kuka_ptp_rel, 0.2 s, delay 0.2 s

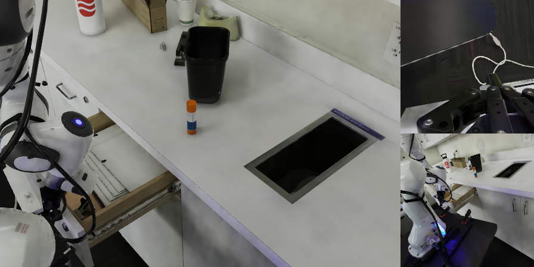R joints 28 19 9 -153 78 157 -20, 256 247 -67, -22 38 -90, 38 88 28, 0. Camera -142 -492 849, 63 41 -66, 55 -84 0

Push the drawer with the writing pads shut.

PTP_REL {A1 -0.01, A2 -0.08, A3 0.06, A4 -0.06, A5 -0.08, A6 0.02, A7 0.16}
